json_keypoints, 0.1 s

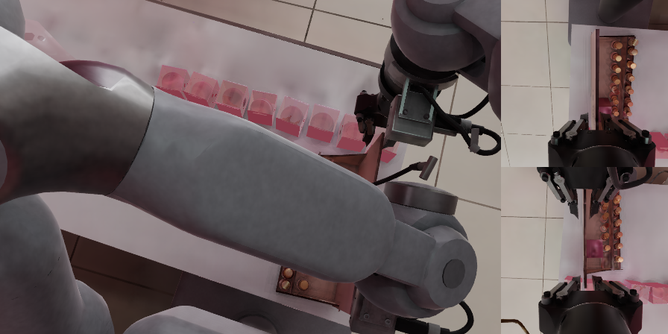R 378 -63 156, -12 -5 -99, -10 99 -3, 19. L 269 -76 150, 23 -1 -97, -9 100 -3, 19. Camera 146 36 850, 20 9 -98, 31 -95 -2
{"right": {"points": [392.6, -57.7, 275.0, 380.1, -82.5, 156.6, 376.2, -43.8, 155.3]}, "left": {"points": [241.6, -75.1, 267.1, 267.5, -56.8, 149.7, 271.0, -95.6, 150.9]}}

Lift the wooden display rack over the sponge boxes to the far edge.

{"right": {"points": [389.1, -60.2, 270.0, 376.1, -85.2, 151.8, 372.3, -46.7, 150.4]}, "left": {"points": [240.7, -74.3, 261.3, 268.3, -56.2, 144.3, 271.8, -94.8, 145.6]}}
